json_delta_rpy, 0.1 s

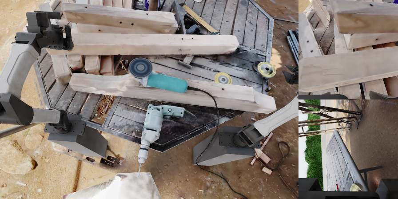R 409 -725 53, 93 0 -38, -37 -11 -92, 36. L 339 442 214, 74 2 -67, 1 -100 -1, 74. Camera -214 6 901, 41 2 -91, 7 -100 1

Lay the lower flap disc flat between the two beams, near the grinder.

{"right": {"position": {"x": 2.0, "y": -1.7, "z": -8.1}, "rotation": {"roll": 1.5, "pitch": -2.3, "yaw": 1.3}, "grip": 0.48}}
